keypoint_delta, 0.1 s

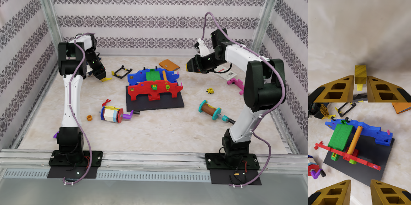R 158 621 866, -61 67 43, 78 43 45, 21. L -275 795 1036, 25 97 8, -44 4 90, 12. Camera 820, 0 69 73, 100 0 0

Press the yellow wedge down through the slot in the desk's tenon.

R533497477481473499465460513 L503475503503497502493500524
